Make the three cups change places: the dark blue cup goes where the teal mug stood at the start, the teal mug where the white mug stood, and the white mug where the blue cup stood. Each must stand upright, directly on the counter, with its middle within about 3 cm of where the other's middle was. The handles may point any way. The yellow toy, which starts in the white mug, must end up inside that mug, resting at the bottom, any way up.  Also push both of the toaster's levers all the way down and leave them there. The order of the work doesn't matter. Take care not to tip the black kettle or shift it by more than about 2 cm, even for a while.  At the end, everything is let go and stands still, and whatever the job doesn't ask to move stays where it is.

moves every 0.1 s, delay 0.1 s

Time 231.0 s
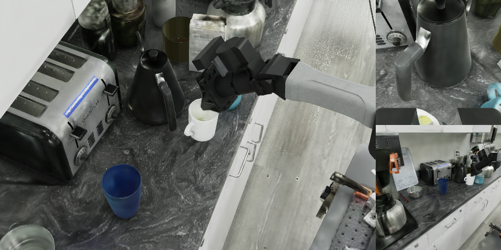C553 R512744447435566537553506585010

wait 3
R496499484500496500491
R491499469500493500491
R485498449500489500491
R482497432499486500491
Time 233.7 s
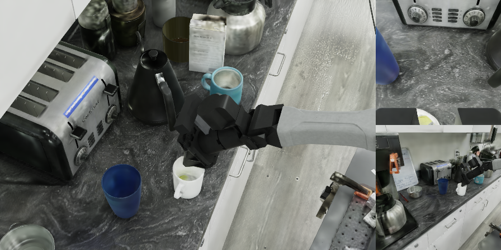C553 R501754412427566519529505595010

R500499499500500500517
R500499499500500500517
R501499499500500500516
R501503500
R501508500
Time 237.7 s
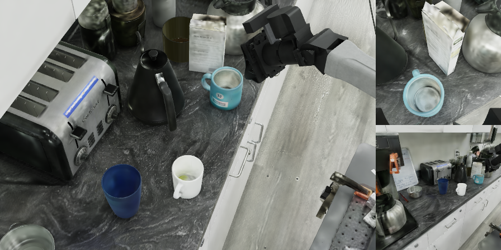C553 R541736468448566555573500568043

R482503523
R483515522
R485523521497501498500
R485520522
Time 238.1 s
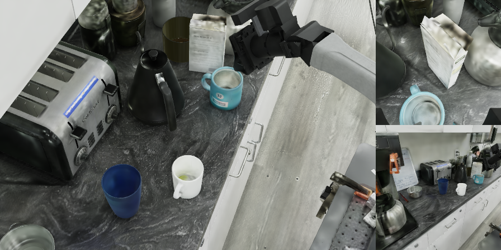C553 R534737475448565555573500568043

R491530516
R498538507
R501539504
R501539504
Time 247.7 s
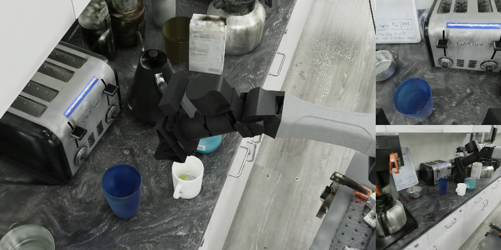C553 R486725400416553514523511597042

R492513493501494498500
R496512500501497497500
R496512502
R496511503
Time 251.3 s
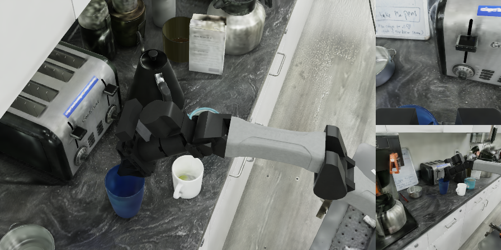C553 R465744400415553507515511598010

R500505499500501499491
R501505499500501499491
R507496499
R514486499
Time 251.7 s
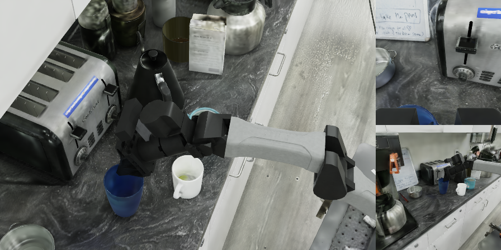C553 R464744400415552507515511598010

R525471497
R534456495
R541441493
R543427492
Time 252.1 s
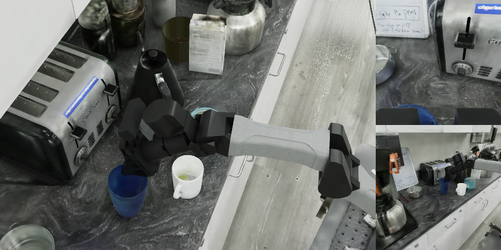C553 R468743400417555508516511598009

R534434494
R533434494501499503492
R533436494501499503492
R529449494
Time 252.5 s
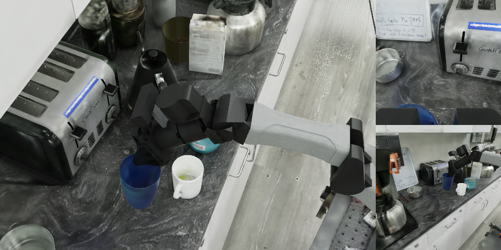C553 R475730398417555508516511598009

R524460496
R519468497
R515471498501500503492
R514470498501500504492
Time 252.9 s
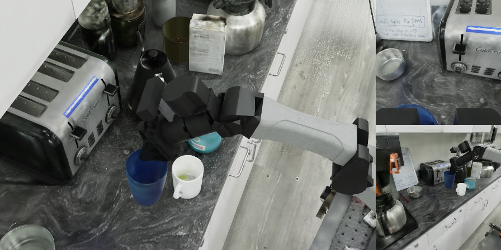C553 R479726398418556507517511598009

R513469498502500504492
R511471498502500504492
R508478499501500503492
R503489499
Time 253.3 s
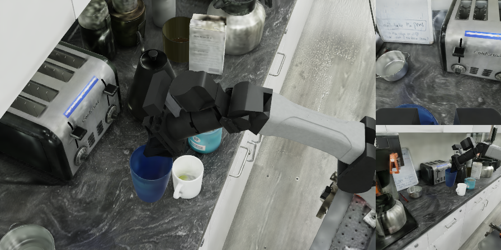C553 R481720397416554508516511598008

hold
R499504500
R499505500
R498503500
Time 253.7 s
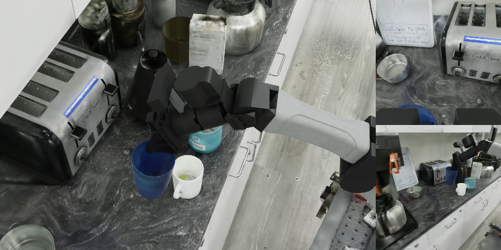C553 R482717397416553508516511598008

R497504501
R497504501
R497506501
R497509501
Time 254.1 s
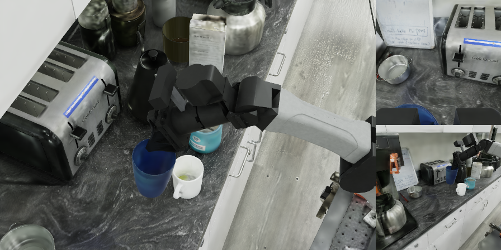C553 R482715397415552508516511598008

R497510501
R497509501
R505504513500503499492
R513497525500505499492
R524489542500509500492
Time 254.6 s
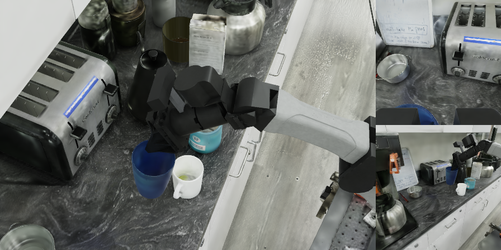C553 R482718398416554508517511598008

R534476554501511503492
R541474560501514503492
R543469559502515505492
R540467557503515507492
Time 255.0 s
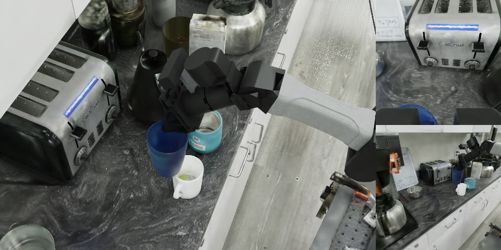C553 R491721416421559518530511595008

R539470555503514507492
R538474556503514507492
R539476558503515507492
R539478557503515506492
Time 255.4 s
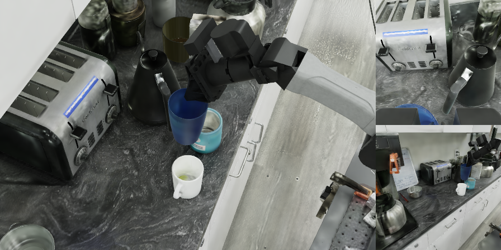C553 R503719436425558531545511589008

R539477556503514506492
R538475555504514506492
R538476555504514505492
R538477556504514505492
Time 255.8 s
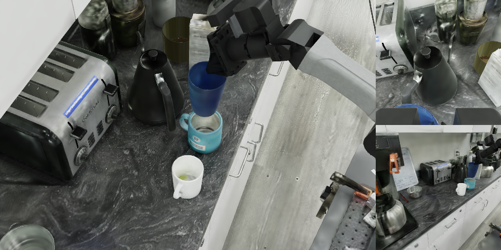C553 R516719456431558543559511580008

R536479557504515505492
R530501550502513502492
R524523543499511500492
R512543528498506499492
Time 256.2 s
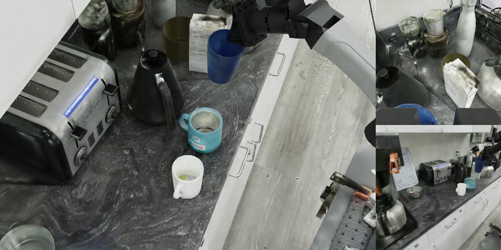C553 R527714474436552556570510570008

R502552518
R496549511
R494531508505500506492
R492506510510500509492
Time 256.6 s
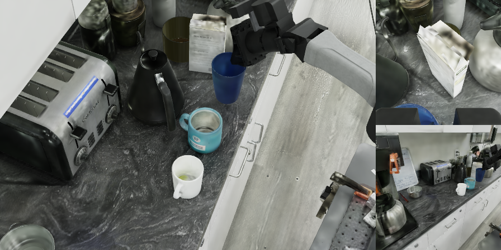C553 R531740478444563553574510567008

R493491510511500511492
R495491506509500508492
R497500504506500506492
R499501502504501504492
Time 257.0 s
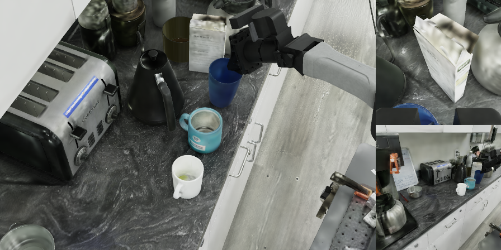C553 R529744480440556557573511567008

R501502500
R503502498
R504503497
R505503497
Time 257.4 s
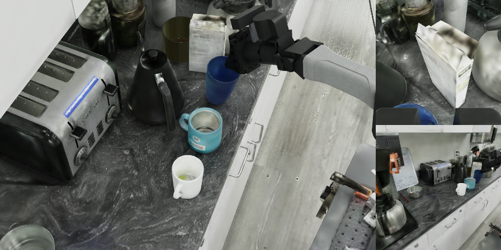C553 R527744481438552558573511568008

R505503496
R505503496
R504503497
R504503497
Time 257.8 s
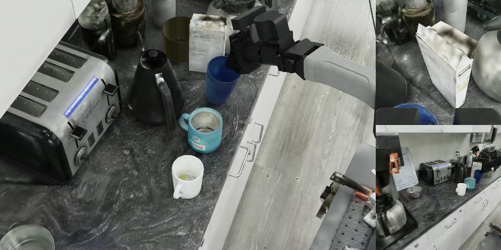C553 R528744481437551559573511568008

R504503497
R504503497
R504503497
R503503497
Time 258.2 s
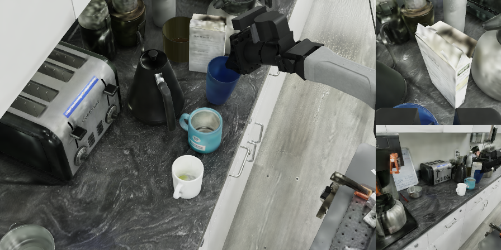C553 R528744481438551559573511567008

R502503498
R501503499
R501502499
R501502499
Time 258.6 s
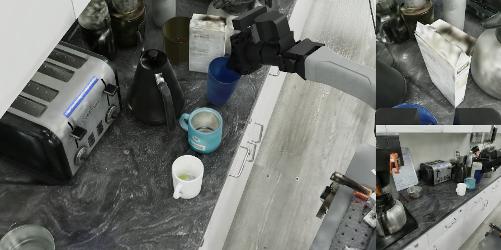C553 R528744481438552559573511567008

R501502499
R500502500
R500502500
R500502500
R500502500
R500502500
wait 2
R500502500499499499518
R500502500500499499518
R500502500500499500517
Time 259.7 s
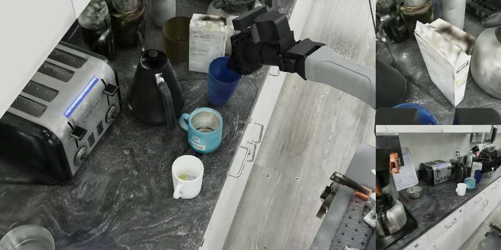C553 R529745480439554558573511567018

R495495504502500502500
R493491507504500504500
R493490507504500504500
R493490507504500504500
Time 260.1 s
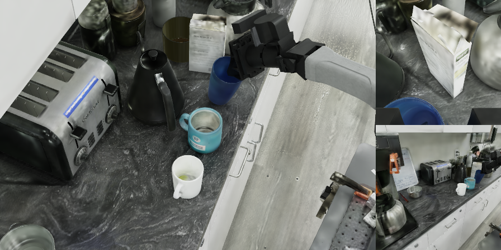C553 R530747479440557556574511567026

R494479507504500504516
R495468506503500503516
R496453504502500502508
R499444501
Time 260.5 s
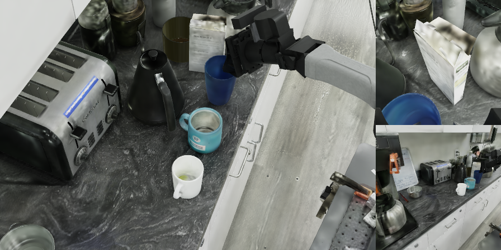C553 R529742481439554558573510567043

R499457475499497499500
R498478450497493497500
R498503430495488493500
R493505418496484494500
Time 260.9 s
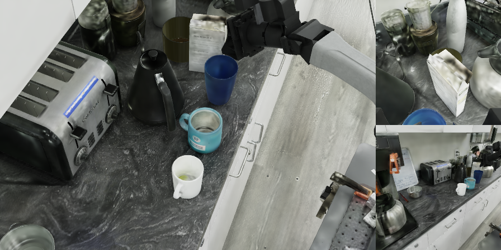C553 R527729477436551558571510569043

R492497419499483497500
R493492423502483499500
R492489425503483501500
R490489427504484502500
